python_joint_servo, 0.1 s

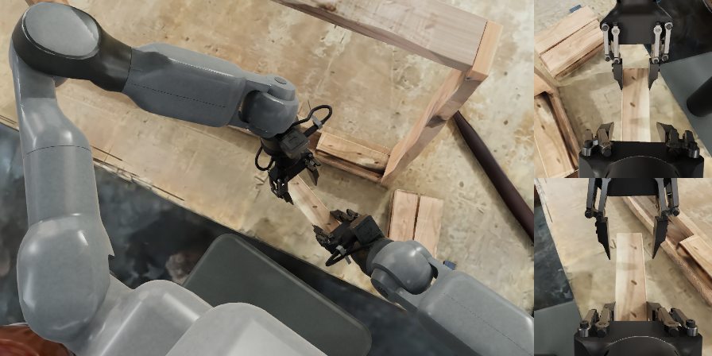R joints 24 47 -94 116 75 -26 6, 356 23 85, 14 52 -84, 97 -26 0, 43. L joints -32 -44 92 -103 -36 19 43, 376 90 112, -11 -41 -90, -96 26 -1, 63. Camera 108 -7 1310, 20 14 -97, 57 -82 0
right.servo_j([0.418, 0.820, -1.633, 2.016, 1.316, -0.462, 0.106])
right.gripper.move(0.043)
left.servo_j([-0.558, -0.763, 1.607, -1.791, -0.629, 0.337, 0.745])
left.gripper.move(0.063)

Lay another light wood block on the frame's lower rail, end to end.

right.servo_j([0.454, 0.838, -1.677, 2.017, 1.339, -0.432, 0.115])
right.gripper.move(0.000)
left.servo_j([-0.504, -0.812, 1.605, -1.767, -0.635, 0.341, 0.697])
